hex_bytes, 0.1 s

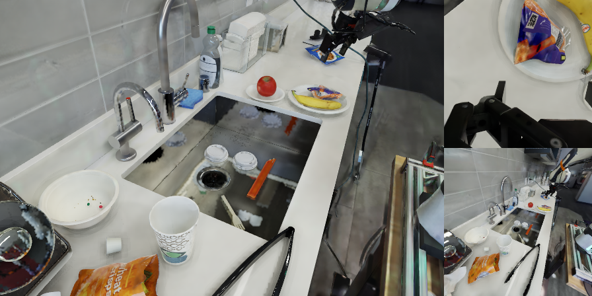R 412 362 1016, -2 97 25, -85 12 -52, 89. Camera 695, 3 61 79, 100 -6 0

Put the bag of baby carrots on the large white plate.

7FD7FC7F8800800800000
